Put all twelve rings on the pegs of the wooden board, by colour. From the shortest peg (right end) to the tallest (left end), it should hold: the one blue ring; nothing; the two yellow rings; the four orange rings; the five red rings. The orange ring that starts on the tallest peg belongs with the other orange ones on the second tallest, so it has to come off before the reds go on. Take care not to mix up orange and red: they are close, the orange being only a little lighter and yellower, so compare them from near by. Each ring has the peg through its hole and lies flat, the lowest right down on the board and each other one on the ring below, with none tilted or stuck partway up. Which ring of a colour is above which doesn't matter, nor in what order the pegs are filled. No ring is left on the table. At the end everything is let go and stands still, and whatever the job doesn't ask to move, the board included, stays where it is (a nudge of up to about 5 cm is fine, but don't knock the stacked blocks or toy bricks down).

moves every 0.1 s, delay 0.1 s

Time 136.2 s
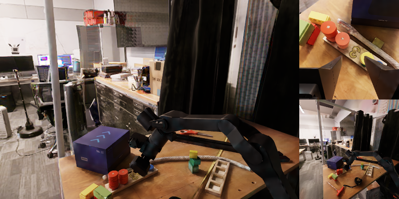C515 R484608404448584516525497597046

R508506519499484503500
R507505516499487503500
R506503512500490503500
R503502507500494502500
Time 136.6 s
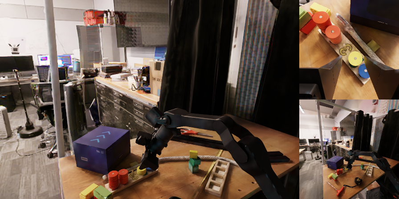C515 R487610411443582504507499600046

R501501503
hold
hold
hold
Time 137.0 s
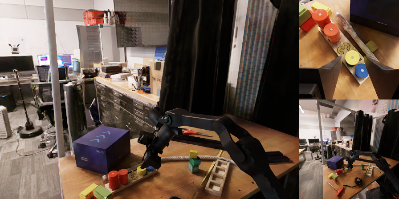C515 R487610412442581503504499600046

hold
R498502499
R497503500
R496506500
R497506500
R498508500
R499510500
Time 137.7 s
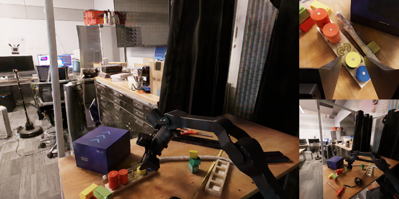C515 R486612412442581503504499600046

R500508500
R500505500
R500502500500500500482
R500501500500500500482
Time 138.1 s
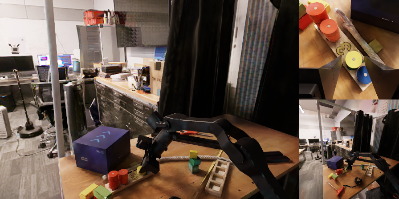C515 R485614412442581503504499600034

R500501500500500500492
R500500500500500500495
R500500500500500500495
R500500500500500500495
R500497500500500500505
R500494499
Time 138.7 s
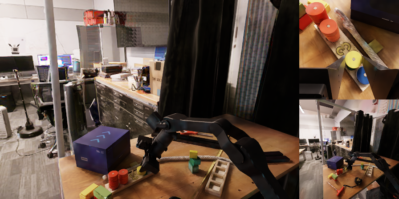C515 R485614412442581503504499600033

R500489500
R501486500
R498487498
R496491497
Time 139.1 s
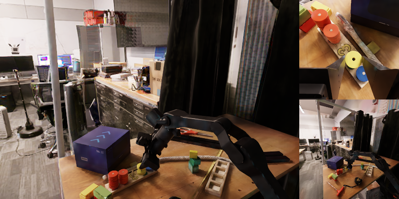C515 R485610412442581503504499600033

R494493496
R494497496
R494498496
R495498496
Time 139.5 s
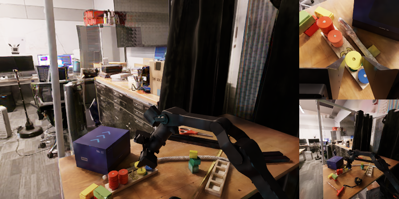C515 R483608410442581503504499600033

R496498497
R497499498
R498499499
R497499498
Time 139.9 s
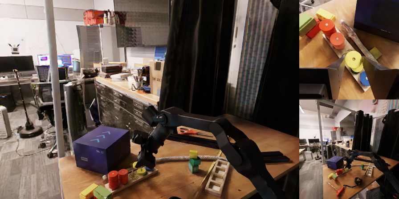C515 R482607409442581503504499600033

R497500498
R496500497
R496500497
R496501498
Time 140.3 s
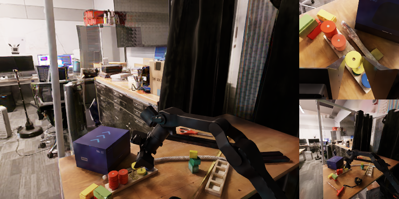C515 R480607408442581503504499600033

R496499498
R497501498
R497500498
R497500497
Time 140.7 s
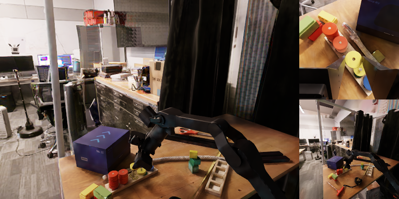C515 R479607407442581503504499600033

R496500498
R498500499
hold
hold
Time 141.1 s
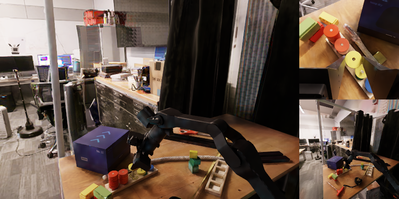C515 R478607406442581503504499600033

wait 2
R499501499
R498503498
R497504498500499500500
R498502499
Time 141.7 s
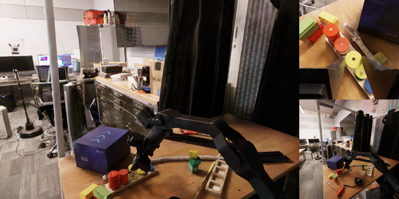C515 R477608406442581503504499600033

R499502500
R500504500
R500505501
R500505500
